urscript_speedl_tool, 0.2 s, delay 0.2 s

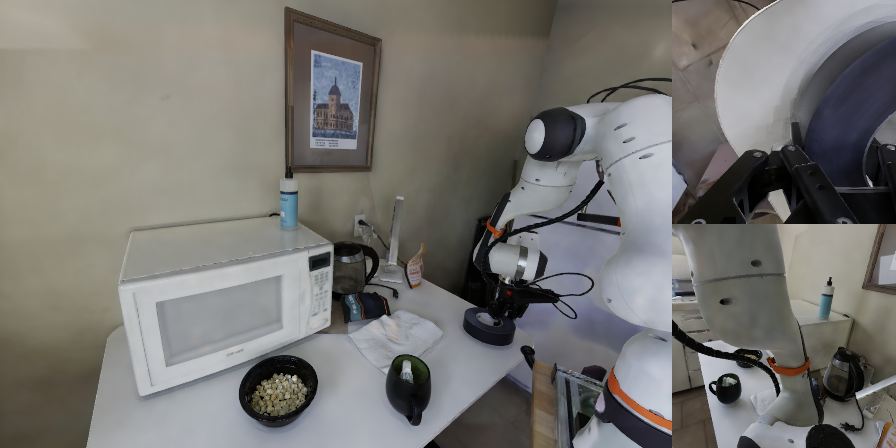R 607 580 802, 1 100 -1, -99 0 -11, 42. Camera 606, 1 29 96, 100 -4 0

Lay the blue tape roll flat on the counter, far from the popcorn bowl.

speedl(in_tool([0.001, 0.000, -0.002, 0.00, 0.00, 0.00]), a=5)
rq_move(248)
